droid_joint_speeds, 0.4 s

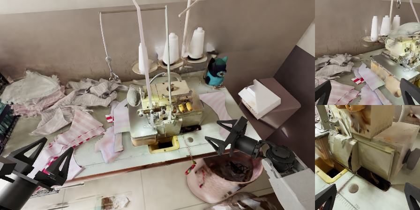R joints 27 -23 -10 128 -17 -24 34, 443 -218 98, 76 60 -26, 62 -78 0, 89. L joints -32 16 28 -139 29 22 35, 402 290 232, 87 -49 0, -49 -87 0, 89. Torso joints -415. Base. Head -10 50. Camera 169 52 622, 64 -11 -76, -18 -98 0

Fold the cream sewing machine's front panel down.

[0.00, 0.00, 0.00, 0.00, 0.00, 0.00, 0.00, 0.01, 0.00, 0.00, 0.00, 0.00, 0.00, 0.00, 0.00, 0.02, 0.000, 0.020, -0.010, 0.000, 0.00, 0.00]
